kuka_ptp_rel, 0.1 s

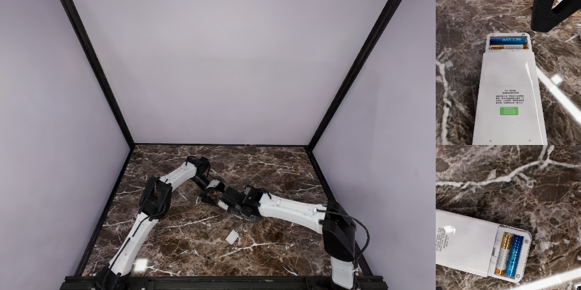R joints 62 117 91 -54 23 76, 279 -76 73, 40 -7 -91, -33 -94 -7, 88. L joints -31 154 131 -70 58 93, 359 27 27, -46 -72 -52, -85 53 2, 79. Camera -88 60 874, 69 -2 -72, -1 -100 3

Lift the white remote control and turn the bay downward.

R: PTP_REL {A1 -1.80, A2 -2.47, A3 -5.12, A4 6.30, A5 -3.96, A6 -10.34}
R: GRIP(87.9)
L: PTP_REL {A1 -0.72, A2 -5.89, A3 -8.47, A4 6.41, A5 -3.23, A6 -9.25}
L: GRIP(79.7)
